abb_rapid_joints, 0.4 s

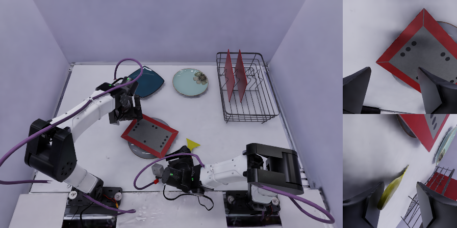R joints 81 97 37 -1 47 -39, 176 -39 36, 77 22 -60, 57 20 80, 50. L joints -23 90 67 -51 -13 -34, 293 206 107, 34 10 -94, 24 -97 -2, 74. Camera -129 14 855, 52 1 -85, 3 -100 1
T_ROB_R: MoveAbsJ [81.4,97.3,37.4,-1.3,46.9,-38.9], vmax, fine, tool0;
T_ROB_R: g_MoveTo 50.0;
T_ROB_L: MoveAbsJ [-23.1,89.7,67.4,-51.2,-12.8,-34.3], vmax, fine, tool0;
T_ROB_L: g_MoveTo 74.3;

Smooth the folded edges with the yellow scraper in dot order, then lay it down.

T_ROB_R: MoveAbsJ [78.5,94.3,43.7,-16.5,36.4,-35.5], vmax, fine, tool0;
T_ROB_R: g_MoveTo 50.2;
T_ROB_L: MoveAbsJ [-11.4,87.0,67.4,-52.2,-7.2,-19.9], vmax, fine, tool0;
T_ROB_L: g_MoveTo 75.3;
